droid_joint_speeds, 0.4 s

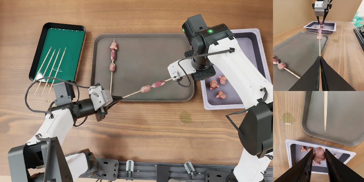R joints 26 116 98 -72 4 -89, 355 -89 120, 4 -4 -100, 91 42 1, 30. L joints 20 77 22 -16 69 70, 236 170 105, 43 -84 -33, -89 -46 0, 3. Camera 32 53 880, 29 7 -95, 11 -99 -4

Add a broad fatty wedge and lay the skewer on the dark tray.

[0.09, 0.06, 0.09, -0.05, 0.00, 0.09, 0.72, 0.00, 0.00, 0.00, 0.00, 0.00, 0.00, 1.00]
